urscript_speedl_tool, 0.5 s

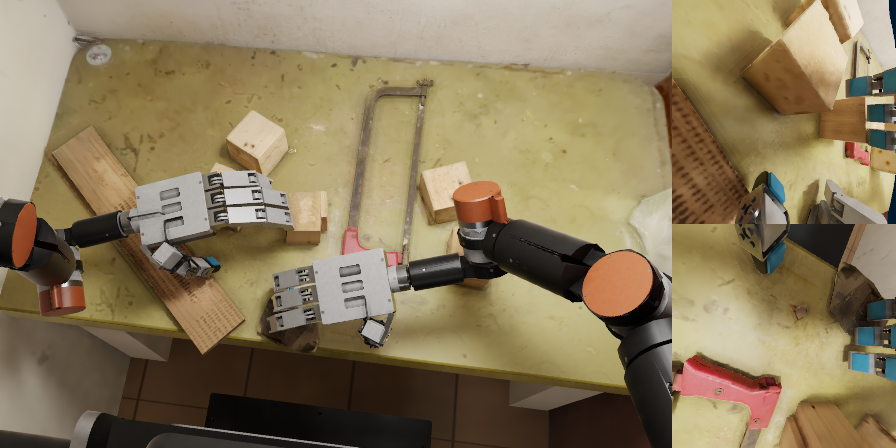R 10 1141 258, 12 98 15, 90 -4 -43, 110, tips -100 -45 146, -153 -186 136, -114 -189 139, -80 -198 138. L -187 1113 385, 25 96 10, 72 -25 65, 116, tips -102 47 144, -149 192 135, -118 207 134, -70 191 140. Camera 1167, 0 93 36, 100 0 0

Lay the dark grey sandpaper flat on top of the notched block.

speedl(in_tool([-0.030, 0.013, -0.004, -0.08, -0.01, 0.31]), a=5) # right
rq_move(61) # right
set_thumb([0.000, 0.000, 0.000]) # right
set_index([0.005, 0.006, 0.003]) # right
set_middle([0.000, 0.000, 0.000]) # right
set_ring([-0.001, -0.002, 0.000]) # right
speedl(in_tool([0.000, 0.000, 0.000, 0.00, 0.00, 0.00]), a=5) # left
rq_move(54) # left
set_thumb([0.000, 0.000, 0.000]) # left
set_index([0.000, 0.000, 0.000]) # left
set_middle([0.000, 0.000, 0.000]) # left
set_ring([0.000, 0.000, 0.000]) # left
